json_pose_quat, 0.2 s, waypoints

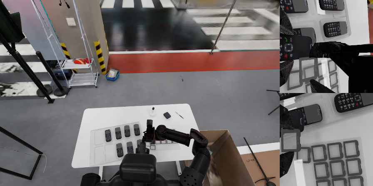R 382 -93 91, 3 -2 -100, -12 -99 2, 47. L 352 -45 62, 71 -8 -70, -10 -100 1, 54. Camera -55 1 1279, 65 -2 -76, -3 -100 1
{"right": {"position": [0.382, -0.093, 0.091], "rotation": [0.010, 0.998, -0.060, 0.015], "gripper": 0.047}, "left": {"position": [0.352, -0.045, 0.062], "rotation": [0.024, 0.921, -0.043, 0.386], "gripper": 0.054}}

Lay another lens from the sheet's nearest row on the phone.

{"right": {"position": [0.382, -0.046, 0.085], "rotation": [0.009, 0.998, -0.059, 0.013], "gripper": 0.037}, "left": {"rotation": [0.025, 0.921, -0.043, 0.386], "gripper": 0.030}}
